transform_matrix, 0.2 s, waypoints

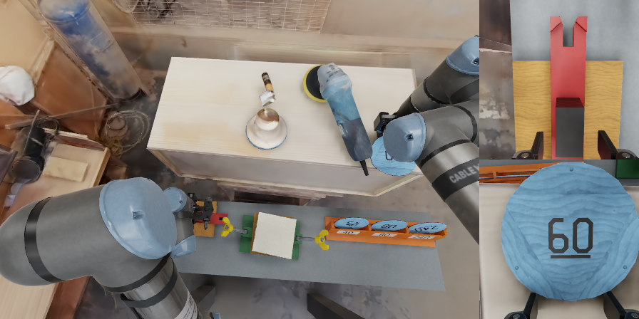R 595 -305 1115, 2 -4 -100, 4 100 -4, 66. L 385 310 755, 0 0 -100, -100 0 0, 55. Camera 252 84 1770, 35 5 -94, 6 -100 -3
right matrix: -0.999 0.037 0.020 0.595 0.036 0.998 -0.043 -0.305 -0.021 -0.043 -0.999 1.115; gripper: 0.066
left matrix: -0.001 -1.000 0.002 0.385 -1.000 0.001 -0.003 0.310 0.003 -0.002 -1.000 0.755; gripper: 0.055

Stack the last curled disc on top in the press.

right matrix: -0.999 0.035 0.022 0.580 0.034 0.998 -0.044 -0.311 -0.023 -0.043 -0.999 1.117
left matrix: 0.000 -1.000 0.002 0.385 -1.000 0.000 -0.002 0.310 0.002 -0.002 -1.000 0.755
